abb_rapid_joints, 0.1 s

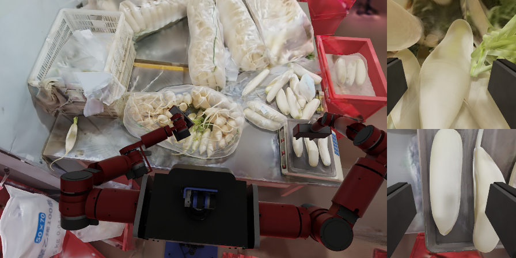R joints 22 62 88 68 -18 31 -13, 465 -542 215, 17 -11 -98, -2 -99 11, 59. L joints -125 -111 146 -53 4 69 -20, 580 106 118, 50 -9 -86, -58 -77 -26, 68. Camera -104 13 1317, 45 3 -89, 9 -100 1
T_ROB_R: MoveAbsJ [22.2,61.5,87.8,67.9,-18.2,31.4,-12.9], vmax, fine, tool0;
T_ROB_R: g_MoveTo 58.6;
T_ROB_L: MoveAbsJ [-125.5,-110.6,146.1,-53.1,4.3,68.8,-20.1], vmax, fine, tool0;
T_ROB_L: g_MoveTo 68.2;

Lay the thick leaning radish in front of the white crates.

T_ROB_R: g_MoveTo 57.2;
T_ROB_L: MoveAbsJ [-125.7,-112.2,144.5,-48.9,5.1,66.1,-19.5], vmax, fine, tool0;
T_ROB_L: g_MoveTo 67.9;
